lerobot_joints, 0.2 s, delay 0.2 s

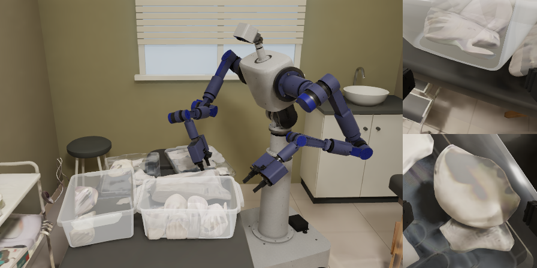R joints -26 115 58 -53 24 106 -98, 385 103 71, -29 17 -94, 59 81 -3, 81. L joints 101 90 -75 -138 21 51 -13, 308 435 126, 81 2 -58, 2 -100 -1, 82. Camera 976 1681 863, -32 -88 -34, -94 34 0
{"right_j1.pos": -25.8, "right_j2.pos": 115.2, "right_j3.pos": 58.0, "right_j4.pos": -53.2, "right_j5.pos": 24.2, "right_j6.pos": 105.7, "right_j7.pos": -98.3, "right_grip.pos": 98, "left_j1.pos": 101.3, "left_j2.pos": 90.4, "left_j3.pos": -74.7, "left_j4.pos": -137.7, "left_j5.pos": 20.9, "left_j6.pos": 51.0, "left_j7.pos": -13.3, "left_grip.pos": 100}

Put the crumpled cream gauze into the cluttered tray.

{"right_j1.pos": -26.5, "right_j2.pos": 116.2, "right_j3.pos": 57.8, "right_j4.pos": -47.9, "right_j5.pos": 22.8, "right_j6.pos": 100.5, "right_j7.pos": -99.6, "right_grip.pos": 95, "left_j1.pos": 101.3, "left_j2.pos": 90.4, "left_j3.pos": -74.7, "left_j4.pos": -137.7, "left_j5.pos": 20.9, "left_j6.pos": 51.0, "left_j7.pos": -13.3, "left_grip.pos": 100}
